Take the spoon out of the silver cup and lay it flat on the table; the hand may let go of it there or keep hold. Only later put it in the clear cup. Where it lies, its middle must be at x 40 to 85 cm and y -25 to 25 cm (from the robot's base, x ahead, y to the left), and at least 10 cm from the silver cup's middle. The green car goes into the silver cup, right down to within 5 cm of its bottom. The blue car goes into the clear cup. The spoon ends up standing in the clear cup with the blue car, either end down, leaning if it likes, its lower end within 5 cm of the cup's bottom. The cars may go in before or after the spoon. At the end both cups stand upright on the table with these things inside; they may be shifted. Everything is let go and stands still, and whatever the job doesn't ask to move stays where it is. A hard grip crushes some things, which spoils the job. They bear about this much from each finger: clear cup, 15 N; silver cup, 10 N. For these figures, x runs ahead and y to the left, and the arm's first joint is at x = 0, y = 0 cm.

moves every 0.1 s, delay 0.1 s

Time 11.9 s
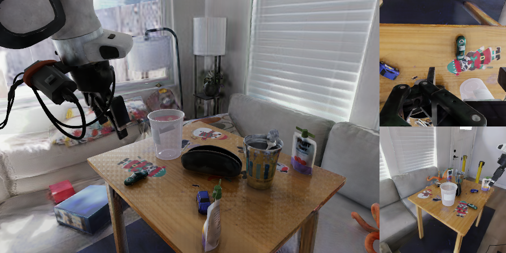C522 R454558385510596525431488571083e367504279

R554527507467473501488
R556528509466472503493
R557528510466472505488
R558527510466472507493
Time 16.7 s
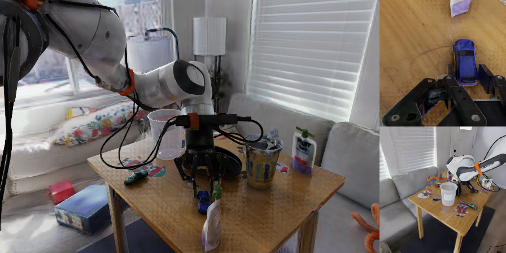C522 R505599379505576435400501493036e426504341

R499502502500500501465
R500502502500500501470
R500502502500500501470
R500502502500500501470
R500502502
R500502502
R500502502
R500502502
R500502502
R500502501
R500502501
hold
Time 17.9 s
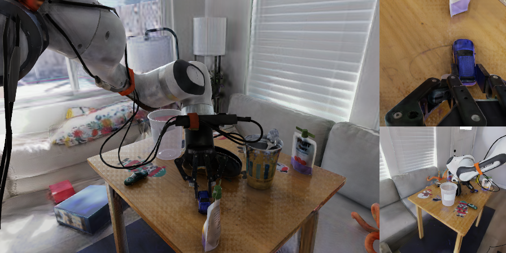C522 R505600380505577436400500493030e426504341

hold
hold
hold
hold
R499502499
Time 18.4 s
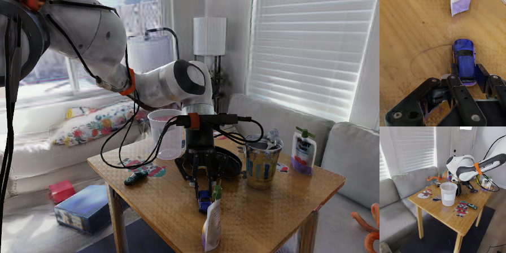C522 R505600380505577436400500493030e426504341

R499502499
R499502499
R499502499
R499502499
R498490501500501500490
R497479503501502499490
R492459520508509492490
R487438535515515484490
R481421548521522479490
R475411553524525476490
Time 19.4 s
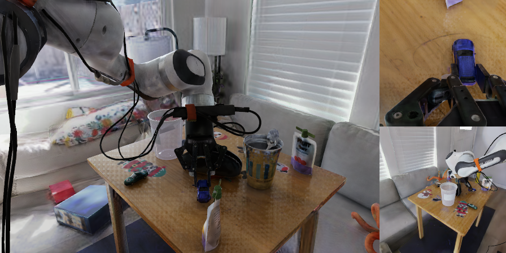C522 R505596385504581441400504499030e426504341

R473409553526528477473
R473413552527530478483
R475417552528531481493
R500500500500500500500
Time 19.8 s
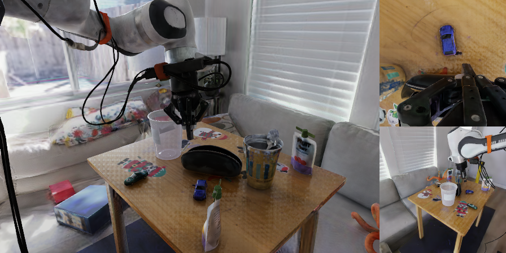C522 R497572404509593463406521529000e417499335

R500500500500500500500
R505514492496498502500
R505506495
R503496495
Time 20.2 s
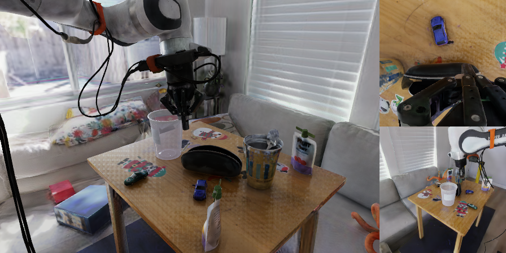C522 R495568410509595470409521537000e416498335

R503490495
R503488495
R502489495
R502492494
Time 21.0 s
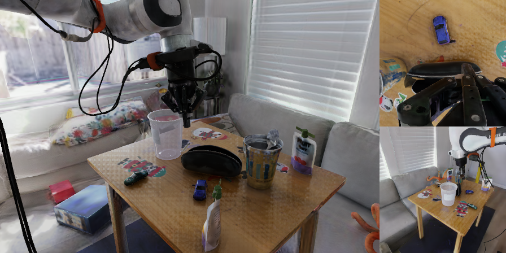C522 R495565410510595471410521538000e416498334

R500502496
R500501497
hold
hold
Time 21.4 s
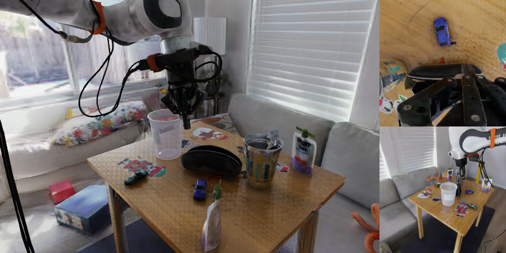C522 R496566409511595470410522537000e416498334

hold
hold
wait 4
R502505498499499501514
R505509494499497503507
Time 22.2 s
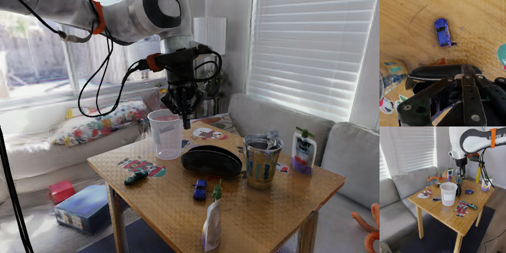C522 R495566408511595470410522537001e416498334

R512522484498492508525
R520533475497488512516
R525543469497486515531
R528548470499485517522
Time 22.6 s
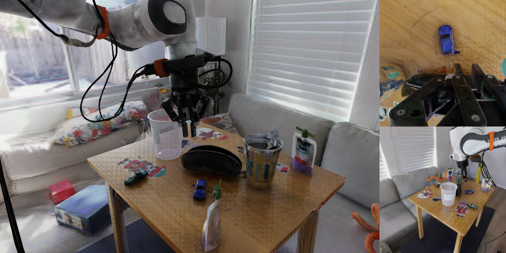C522 R498571402507594466405517528025e417498333

R522542480500488515519
R515532490502492512510
R508519501503496508507
R503510508504498505500
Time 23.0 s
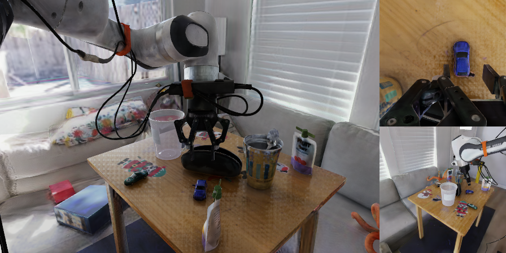C522 R505582392499593462401505515049e422500334

R501505511504500503500
R500503511505501502500
R501503511505501502500
R501503511504501502500
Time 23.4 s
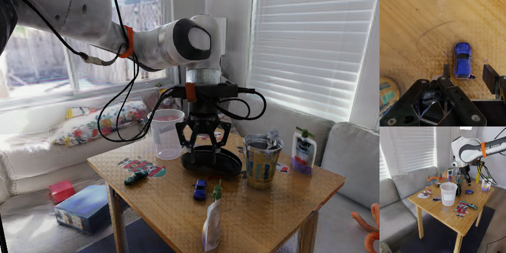C522 R505583392498592462401504513049e422500335

R502502508503501502500
R503502505
R503502504
R503501502
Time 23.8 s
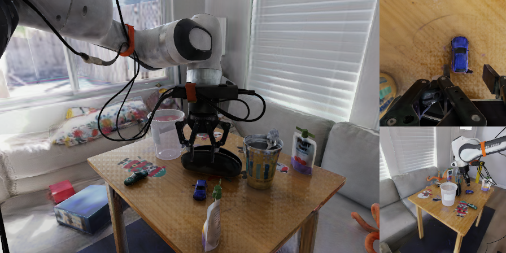C522 R505583394497594465401502514049e423500335

R502501501
hold
hold
hold
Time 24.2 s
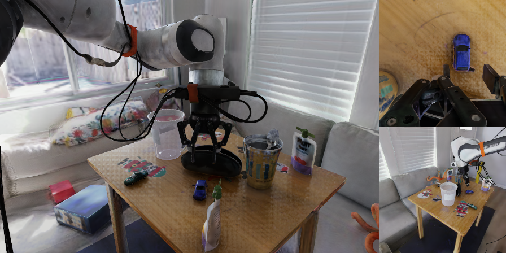C522 R506584395496594465401501514049e424501335

hold
R499499499
R498499499
R498499499
R498499499
R498499499
R498503498
R497507498
R496518496
R495529495
R495538494501500501500
R495542494
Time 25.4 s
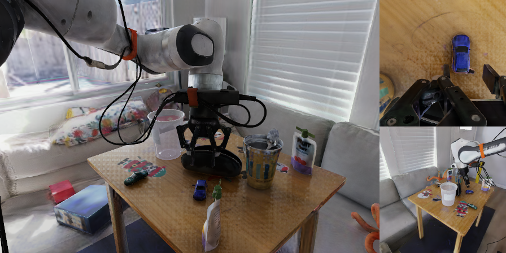C522 R505588394495594465401500514049e424501336

R496537493
R496531494
R497520496
R498512497
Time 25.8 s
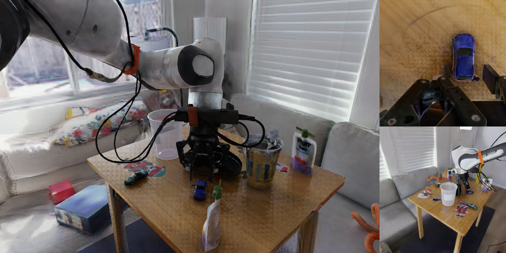C522 R504598392494593465401499513049e425502336

R499507499
R499505499
R499505499
R499505499
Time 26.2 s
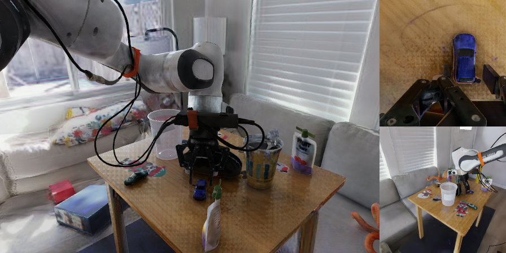C522 R504599392494593465401499513049e425502336

R498505499
R498504498
R498502498
R498499498
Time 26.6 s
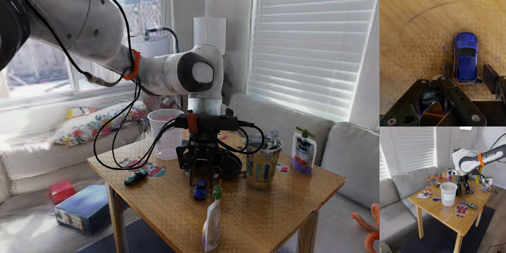C522 R504601392494594466401499514049e425502336

R498498498500500499489
R498498499500500500489
R499499499500500500492
hold
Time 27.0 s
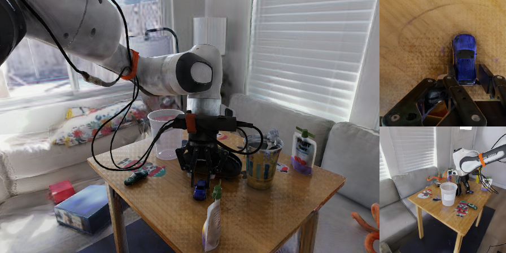C522 R503600392495594466401500514038e424501335

R500501500500500500462
R500501501500500500462
R501501501500500500465
R501501501500500500470
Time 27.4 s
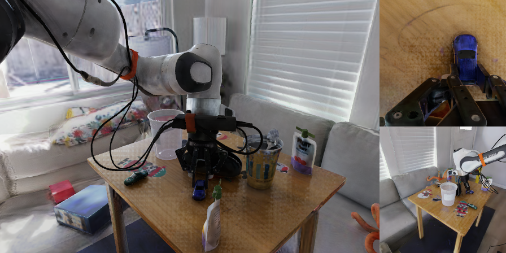C522 R503600391495594466401500514030e424501335

R501501501500500500470
R501501501500500500470
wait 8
R497495498500496500490
R494489495500493500490
R482489485501481500490
R471489475502470500490
R462490466502461499490
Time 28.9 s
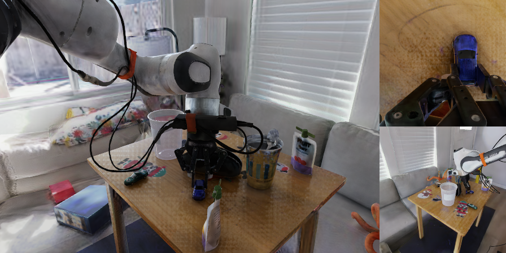C522 R503600391496594467401499510030e423500334

R456490459501457498490
R454491455499456497490
R453492455498455496490
R461496461497462496490
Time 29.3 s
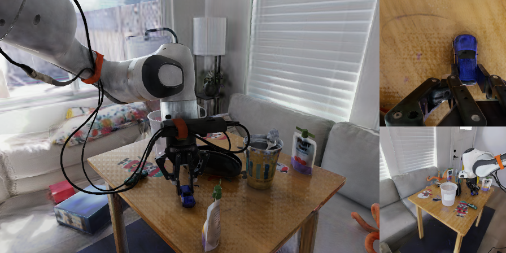C522 R492599383507595470405497469030e409494322

R468499467497469496490
R480501477497479496490
R490503486498486497490
R496501492498491497490
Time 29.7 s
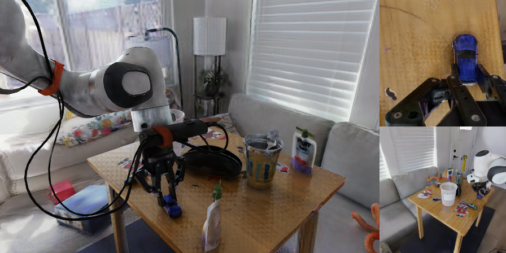C522 R483600375517595472416499445030e397492311

R499500495498494498490
R500500496498495498490
R500500496498495498490
R500500496498495498519
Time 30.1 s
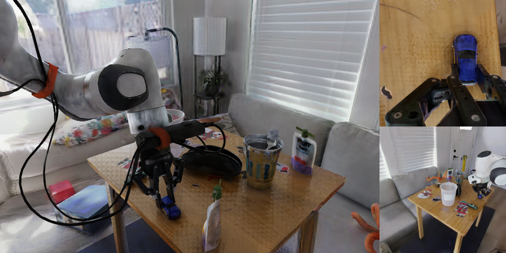C522 R483600374518595473417500444030e396492310

R500500496498495498519
R499500496498496499519
R499499497499497499512
R500496499
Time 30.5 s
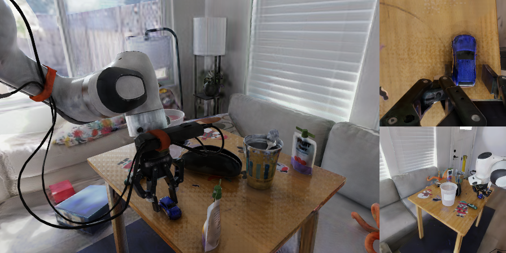C522 R482601373520594472419499441047e395492309

R501496500
R501496500
hold
hold
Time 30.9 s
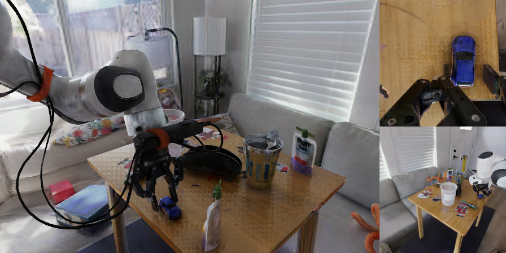C522 R482600373521594473420500440049e394492308

hold
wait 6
R500500501496501498500
R500499502493502496500
R500498503486503491500
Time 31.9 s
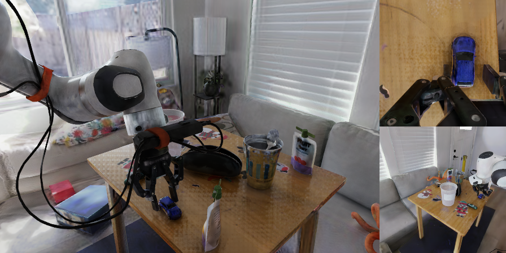C522 R483600373521594473421500439049e394492308

R500496506481505487500
R501496507477505484500
R502496509476504483500
R504499508475503483500
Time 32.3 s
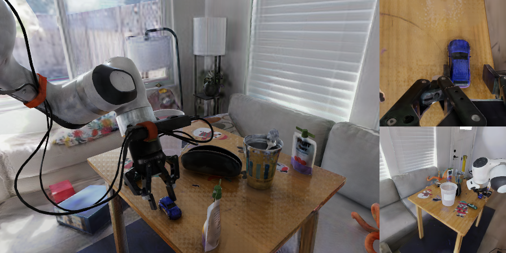C522 R482599372533583455420500440049e396492314

R504502508475503483500
R505502507480503485500
R504502508484503488500
R504500507490503492500
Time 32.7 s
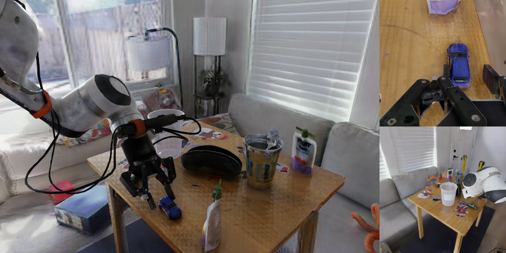C522 R482599373546564438420499440049e402493323

R504498506495503495500
R503497505498503497500
R502496504499503498500
R502497503499502498500
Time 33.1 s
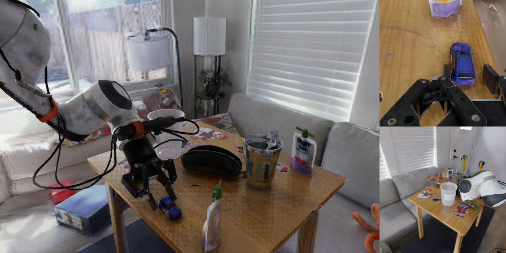C522 R482600374548559434419499441049e406495328

R501498503499502498500
R501500503
R500501502
R500501502499501500489
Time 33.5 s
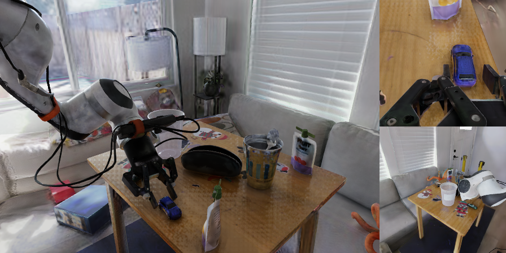C522 R483599374547557433418500442049e406495329

R500501501500500500489
R500501500500500500492
hold
R500500499500500500462
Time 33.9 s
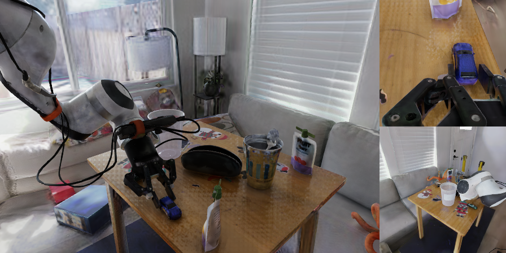C522 R483600374547557433418500443038e407495330

R500500499500500500462
R500500499500500500465
R500500499500500500470
R500500499500500500470
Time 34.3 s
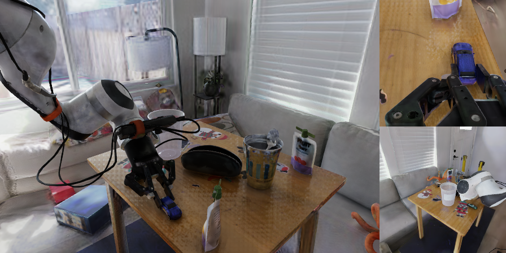C522 R483600374547557433418500443030e407495329

R500500499500500500470
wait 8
R499489499501500500490
R498478499502500499490
R488455499512505498490
R479436499522510497490
R477426514531515497490
R480424528537518497490
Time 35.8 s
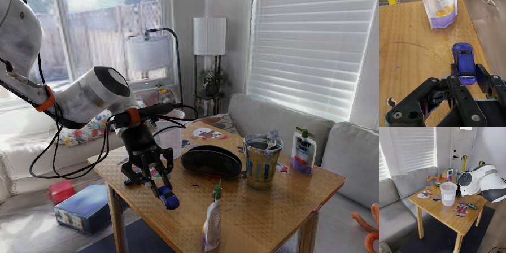C522 R482592375547560435416506446030e403494325

R489431547538521498490
R497440561538523500490
R504447572537524503490
R508450577536526505490
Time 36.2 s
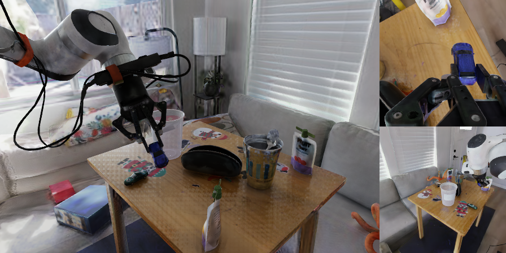C522 R477567387539581456408529472030e394492314

R511451581534527507490
R512450584534527509490
R510459586532528511490
R509467588531528513490
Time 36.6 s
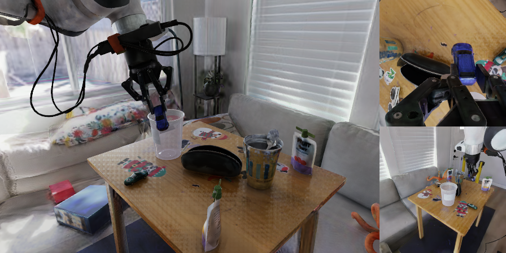C522 R478553406529592476405531502030e398492318

R506488589529528514490
R505504590528527515490
R506512576523521513490
R506513561518516510490
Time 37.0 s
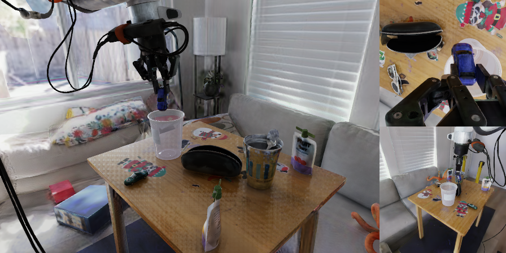C522 R478548431514599500409513539030e408495328

R505505540512510507490
R503498525509506504490
R502493517507503503490
R501491513506501502490
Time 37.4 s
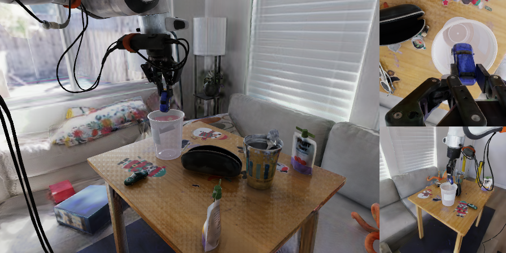C522 R479552441509599507413504549030e412497333

R501492512505501502490
R501494511505500502490
R502496509504500502490
R503498506
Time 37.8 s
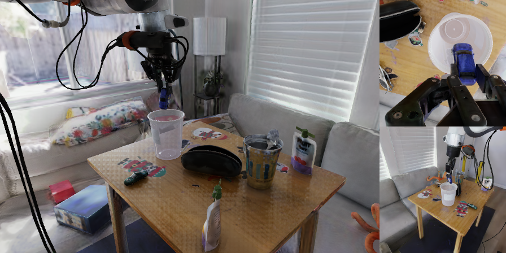C522 R479550443508599510414501550030e412497333

R503500503
R502501501
hold
hold
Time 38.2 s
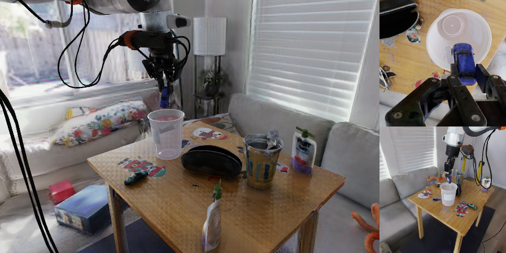C522 R479550444506599512414499551030e413497333

hold
hold
R499507499
R499514499
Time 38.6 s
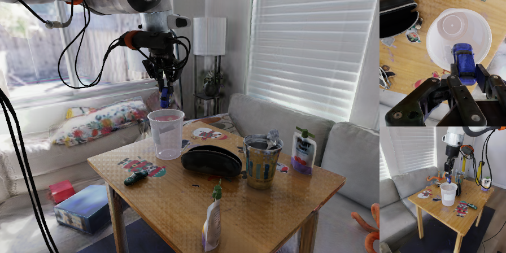C522 R480550444506599512414500550030e413497334

R499531498
R499545497
R498555496
R497558494
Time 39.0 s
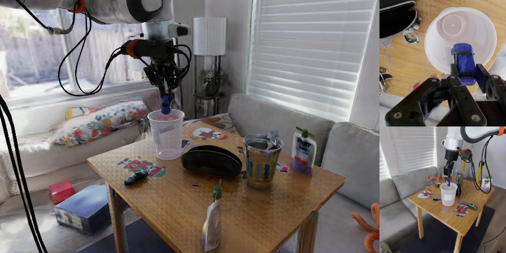C522 R480557445506599512413499550030e413497334

R497554493
R496548493
R496537493
R496529493
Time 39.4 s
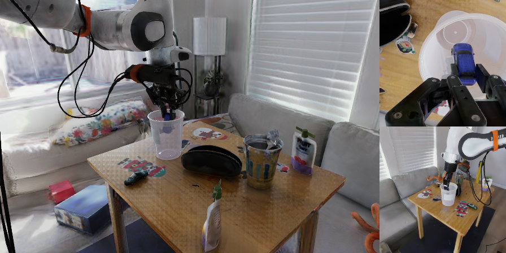C522 R480573445506599512414499550030e414498334

R496519493
R497513494
R497508494
R497505495
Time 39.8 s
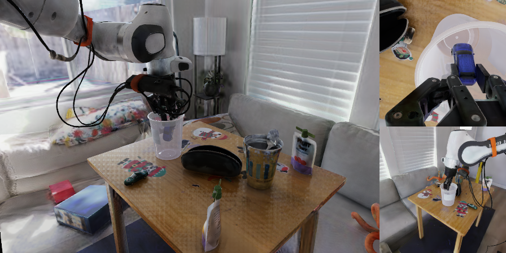C522 R480579445506599512414499550030e414498334

R497504495
R497504495
R497504495499500499514
R497504495499500499506
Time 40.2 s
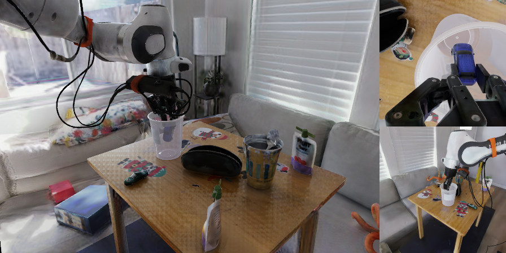C522 R480579445506599512414499550030e414498334

R497503495499500499506
R497501495
R498499496
R498498497
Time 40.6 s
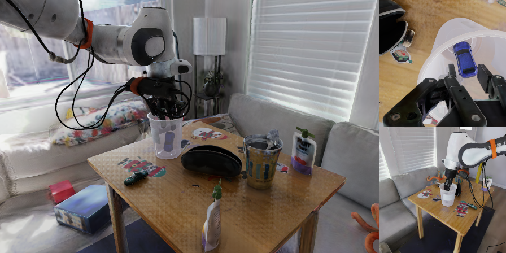C522 R480580444506599512414499550036e414498334

R499498498
hold
hold
hold
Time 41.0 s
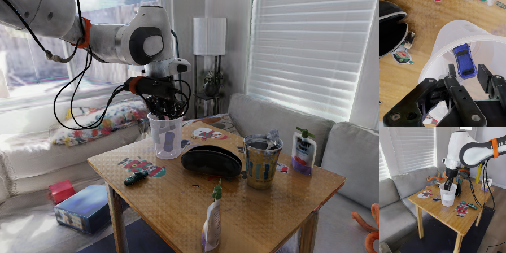C522 R479580443506599512414499550036e413497333

hold
hold
hold
hold
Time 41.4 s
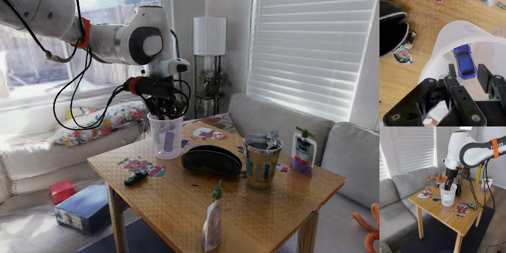C522 R479580443507599512413500550036e413497333

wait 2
R501495501
R501488501
R502471500
R503456499
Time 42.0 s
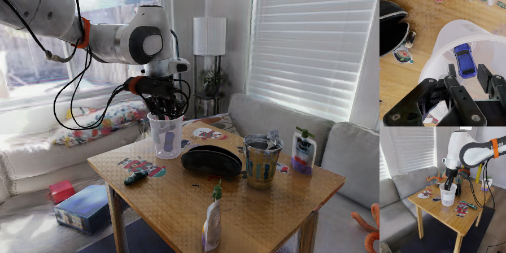C522 R479579444507599512413500550036e413497333

R513445490500503499500
R524440482501505499500
R541444470502508498500
R554450462503510497500
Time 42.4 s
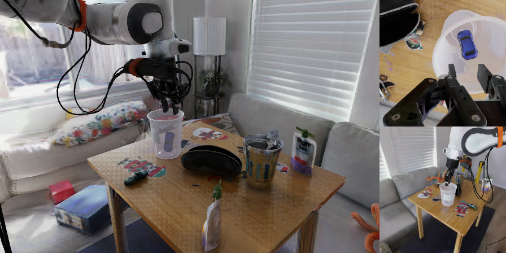C522 R484564442510598514415501553036e412496331

R563463457503511496508
R567474455503511496508
R569489455504510496506
R571499456505509496500
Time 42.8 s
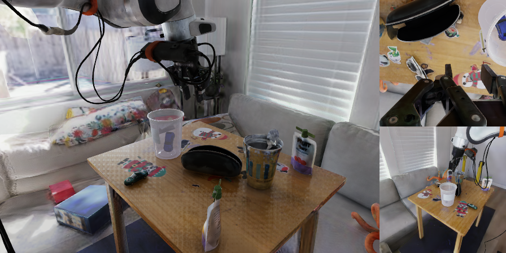C522 R503553430518597517423503564044e413496327

R573507457506509496500
R573513458506509496500
R572516460507508496507
R570516463508508496507
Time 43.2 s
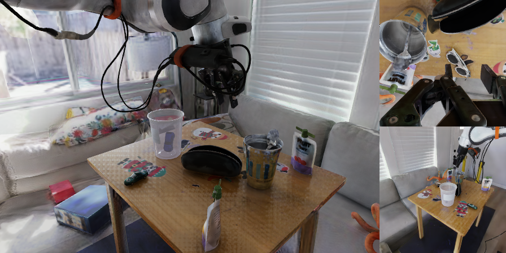C522 R526553415526595518432504573045e416496326

R560514469508507497505
R552512474508505498500
R537508484506503500500
R526505491505501500500
